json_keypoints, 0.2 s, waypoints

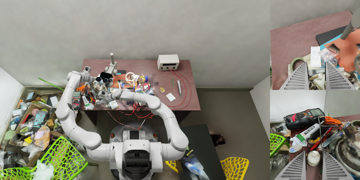R 512 348 36, 16 69 -70, 97 -23 0, 47. L 713 387 115, 51 -19 -84, -36 -93 0, 49. Camera -105 27 1388, 48 -2 -88, 0 -100 2
{"right": {"points": [493.0, 264.9, 120.6, 479.8, 355.5, 36.1, 545.1, 340.4, 36.3]}, "left": {"points": [652.1, 409.9, 215.3, 700.6, 354.2, 114.6, 725.5, 419.0, 114.7]}}

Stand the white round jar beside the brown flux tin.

{"right": {"points": [491.2, 267.9, 116.3, 479.1, 358.3, 31.5, 543.6, 342.9, 31.9]}, "left": {"points": [652.3, 411.0, 215.3, 700.6, 354.6, 114.8, 725.8, 419.4, 114.6]}}
